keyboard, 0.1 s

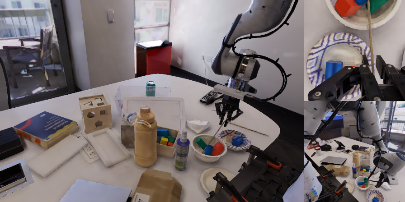R 353 548 807, -21 95 -25, -71 3 70, 20. Camera 650, 1 48 88, 100 -3 0

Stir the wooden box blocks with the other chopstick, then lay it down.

> x1
